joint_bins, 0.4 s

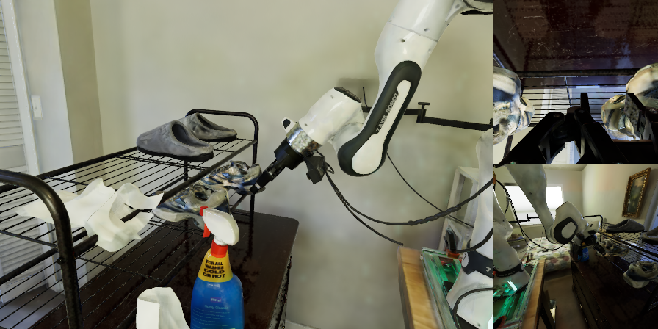R joints 5 5 -24 -152 -41 199 25, 546 -77 237, 63 -1 -78, 0 100 -1, 42. Camera 294 678 529, 34 -90 -27, -93 -37 4

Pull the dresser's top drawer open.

84 159 113 145 65 154 151 121
